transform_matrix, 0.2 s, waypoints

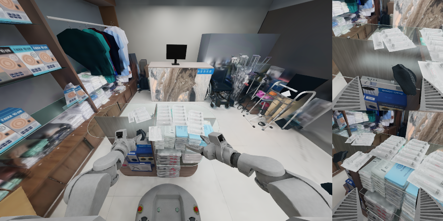R 397 -157 110, 71 41 -58, 50 -87 0, 119. L 446 263 85, 81 12 -57, 14 -99 0, 119. Base. Camera 56 24 632, 78 0 -62, 0 -100 1
right matrix: 0.498 0.498 0.710 0.397 0.289 -0.867 0.406 -0.157 0.818 0.003 -0.576 0.110; gripper: 0.119
left matrix: 0.567 0.143 0.811 0.446 0.081 -0.990 0.117 0.263 0.820 -0.001 -0.572 0.085; gripper: 0.119
base: 0.000 0.000 0.000

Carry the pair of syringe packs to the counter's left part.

right matrix: 0.498 0.497 0.711 0.397 0.289 -0.868 0.405 -0.156 0.818 0.004 -0.576 0.110
left matrix: 0.569 0.142 0.810 0.446 0.079 -0.990 0.118 0.263 0.819 -0.003 -0.574 0.085
base: 0.008 -0.005 -0.005
